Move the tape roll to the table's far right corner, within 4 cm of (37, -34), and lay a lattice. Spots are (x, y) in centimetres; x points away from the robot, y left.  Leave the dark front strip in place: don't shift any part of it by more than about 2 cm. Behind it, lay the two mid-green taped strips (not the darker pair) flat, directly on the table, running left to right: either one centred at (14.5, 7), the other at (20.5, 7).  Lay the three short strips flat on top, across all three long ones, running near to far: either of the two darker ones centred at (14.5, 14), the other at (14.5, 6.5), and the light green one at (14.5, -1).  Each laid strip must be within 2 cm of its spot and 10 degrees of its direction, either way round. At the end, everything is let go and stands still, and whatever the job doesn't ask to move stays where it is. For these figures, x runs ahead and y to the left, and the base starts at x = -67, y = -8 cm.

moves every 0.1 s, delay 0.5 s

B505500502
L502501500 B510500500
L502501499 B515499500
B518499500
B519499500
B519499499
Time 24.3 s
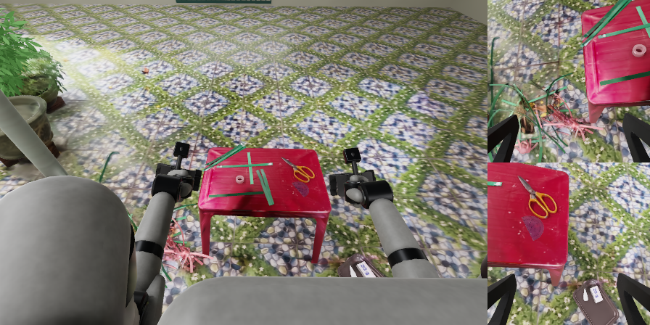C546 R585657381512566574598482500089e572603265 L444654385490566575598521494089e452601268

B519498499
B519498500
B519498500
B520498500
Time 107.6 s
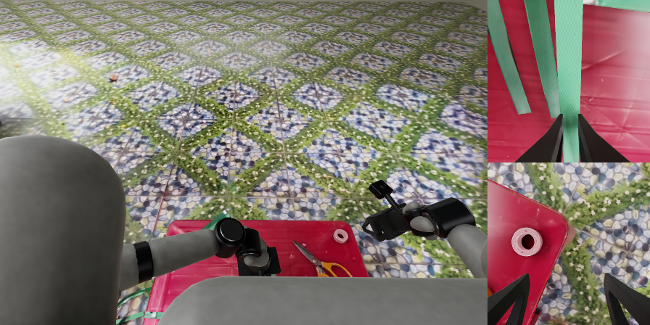C546 R598663338483590541592499540066e606595238 L515677305498600500401498490012e440588273

L536499479500499499500
L530510481500499499500
L523519485
L514516491
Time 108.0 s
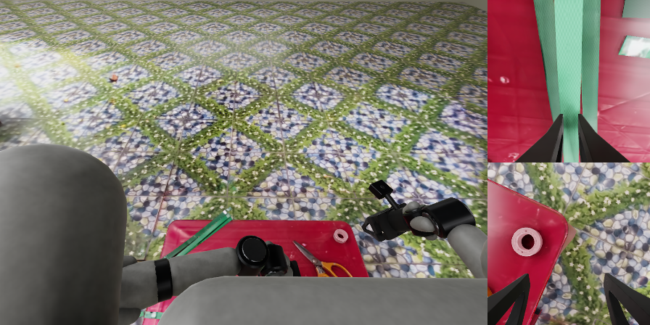C546 R598663338483590541592499540066e606595238 L527677296498600500401498488012e446594270

L510514497
L508515501
L505511501
L504505502
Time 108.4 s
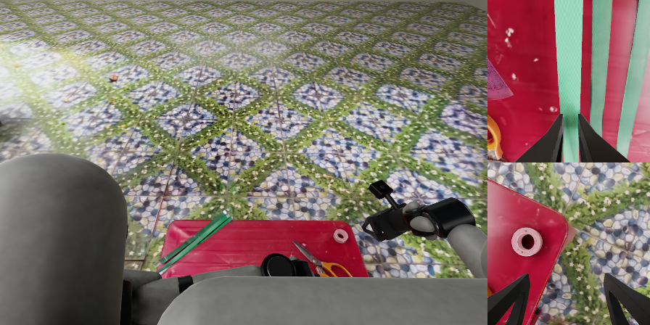C546 R598663338483590541592499540066e606595238 L537680288498600500401498487012e453599268

L505501503
L505501503501499498515
L504501502501499498515
L505501502501499498509
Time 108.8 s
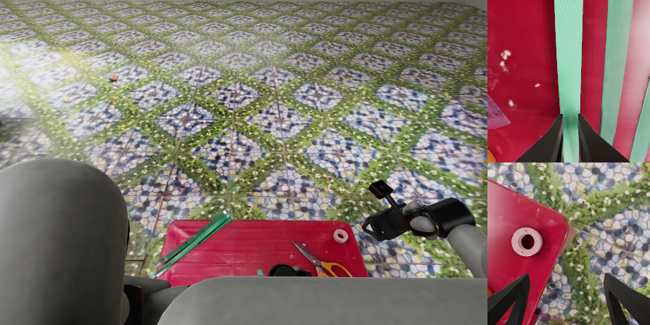C546 R598663338483590541592499540066e606595238 L538685286497600499401497486012e456601267

L503500502
L502500501
hold
L501488500
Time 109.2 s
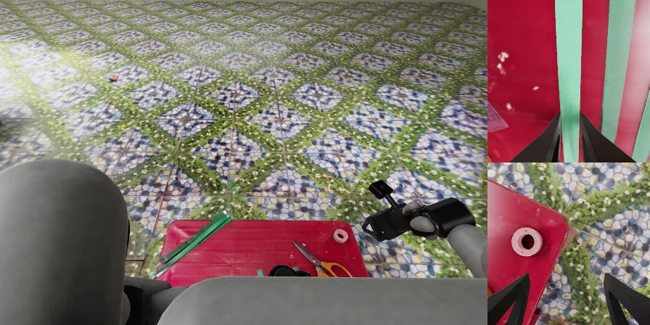C546 R598663338483590541592499540066e606595238 L539685287498600500401498486025e457601266

L500475500
L499480500e493494508
L495496498e496495507
L492504499
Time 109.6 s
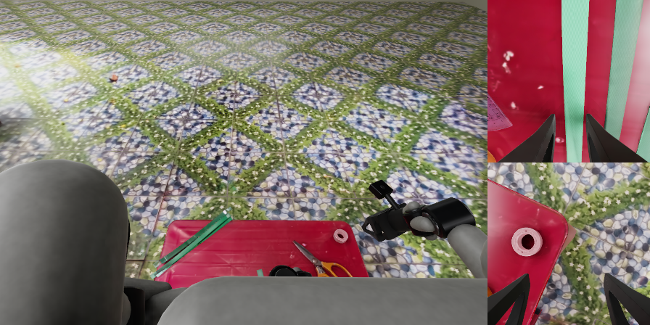C546 R598663338483590541592499540066e606595238 L539685287499600500401499486026e456601266

L494504498
L496503497
L496503497
L496503498
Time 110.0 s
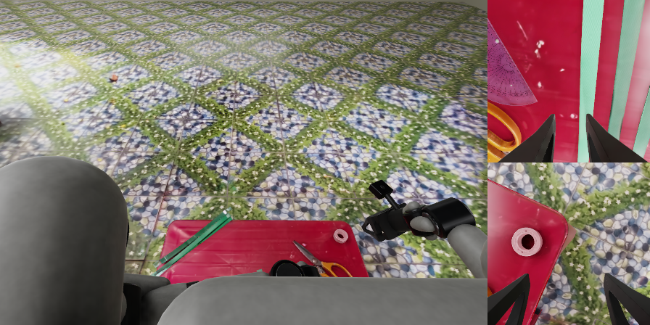C546 R598663338483590541592499540066e606595238 L542678288502600501401502485026e455600267

L497502499
L498502500
hold
hold
